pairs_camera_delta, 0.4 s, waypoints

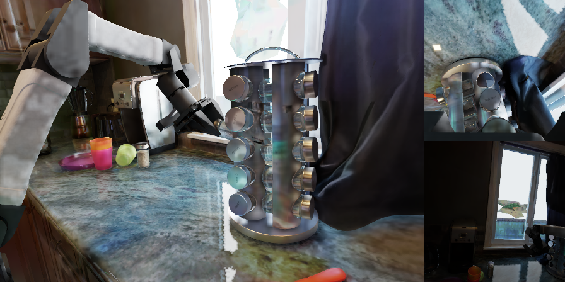R 23 -33 585, 63 78 2, 53 -44 73, 41. Camera 301, -5 -97 -23

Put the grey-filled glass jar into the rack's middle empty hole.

position x=+9 y=+7 z=-7 rotation rx=-1.1 ry=+0.6 rz=-1.9 grip=-41
